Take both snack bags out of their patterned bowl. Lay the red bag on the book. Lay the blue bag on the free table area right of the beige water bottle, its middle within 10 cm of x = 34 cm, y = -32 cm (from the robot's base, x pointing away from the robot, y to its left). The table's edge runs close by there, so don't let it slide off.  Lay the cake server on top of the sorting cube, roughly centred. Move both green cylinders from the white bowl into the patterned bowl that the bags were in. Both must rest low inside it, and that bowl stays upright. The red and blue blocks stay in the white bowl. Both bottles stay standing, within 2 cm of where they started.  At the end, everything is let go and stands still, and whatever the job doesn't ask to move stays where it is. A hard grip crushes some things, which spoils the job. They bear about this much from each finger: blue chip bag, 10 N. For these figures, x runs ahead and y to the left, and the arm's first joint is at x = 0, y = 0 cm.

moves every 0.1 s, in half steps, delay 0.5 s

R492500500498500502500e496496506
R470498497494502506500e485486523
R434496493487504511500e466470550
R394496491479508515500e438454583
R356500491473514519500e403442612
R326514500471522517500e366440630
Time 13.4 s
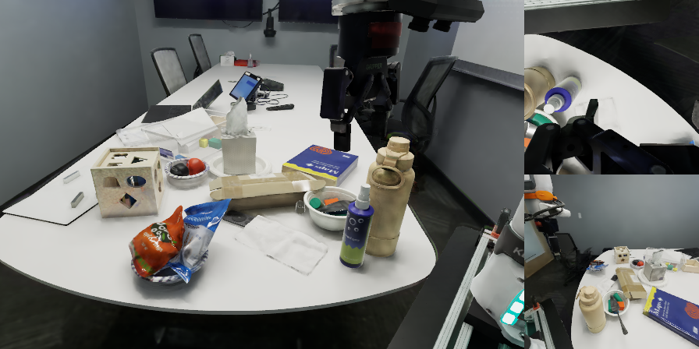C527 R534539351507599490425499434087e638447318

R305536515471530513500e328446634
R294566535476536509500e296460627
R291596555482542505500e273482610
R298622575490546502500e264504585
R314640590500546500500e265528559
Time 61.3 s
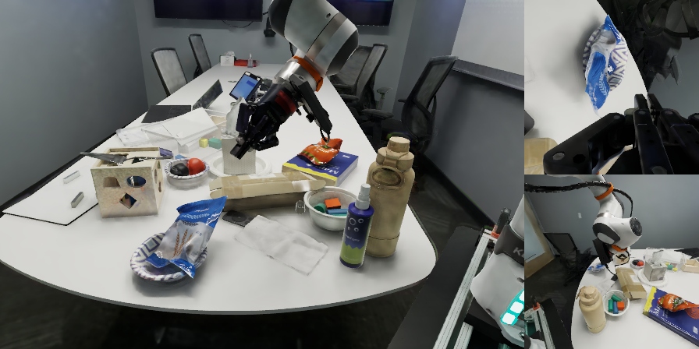C527 R486562398439564452446423466006e583443360

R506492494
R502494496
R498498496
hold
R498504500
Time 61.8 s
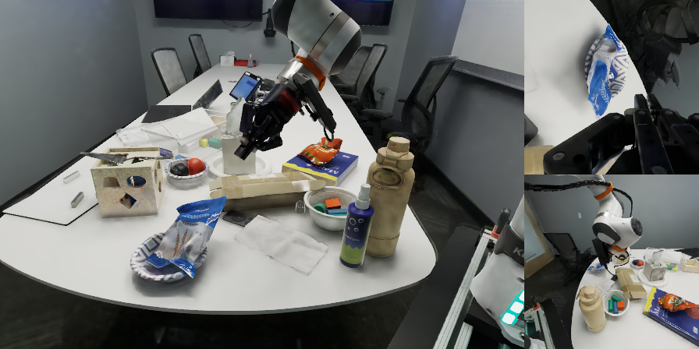C527 R488562397441564450445423467006e585442360

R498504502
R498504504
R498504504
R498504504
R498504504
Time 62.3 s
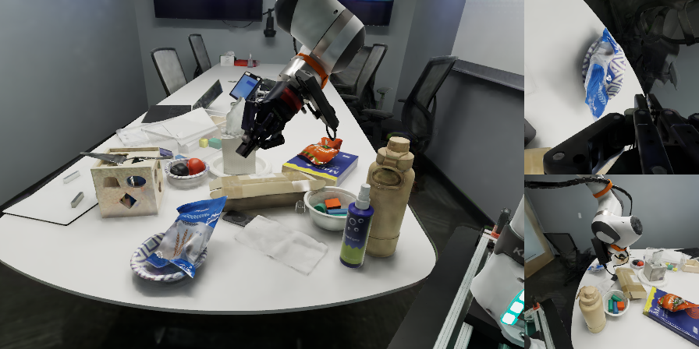C527 R489560396441563449446423467006e586442360

R498504504
R496522510500496500520
R493542516498494502520
R489562522498490504516
R485574527496486506507
R479574529496486508500
R475568529496486508500
R473558527498488508500
R475538521498492508500
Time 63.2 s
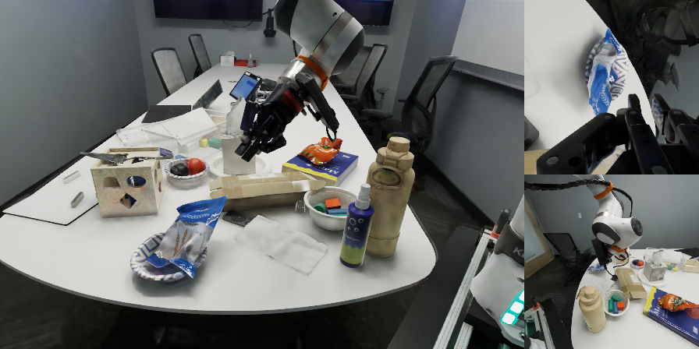C527 R489562396442563449445423467022e584443361

R475528517498492510500
R477520513498494510500
R479518513498494510500
R481518513500494510500
R481518513500494508500
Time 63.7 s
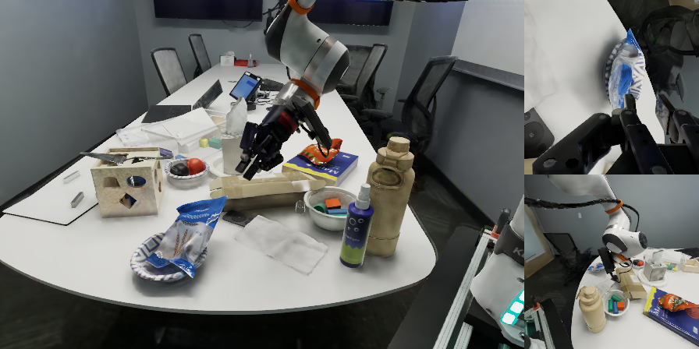C527 R489574400446562443448422465026e573449367

R481518513500496508500
R481518511498496508500
R484512509498496508500
R484508507498498508500
R486504507500498508500
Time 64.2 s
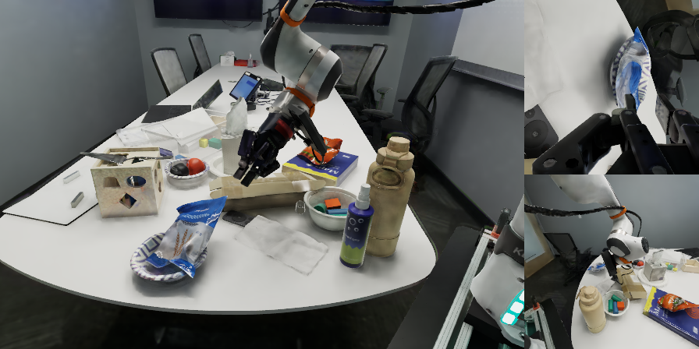C527 R488579401447561441450421464026e569452370

R486500505500498508500
R486498505500498508500
R486498505500498508500
R488500505500500506500
R492502504
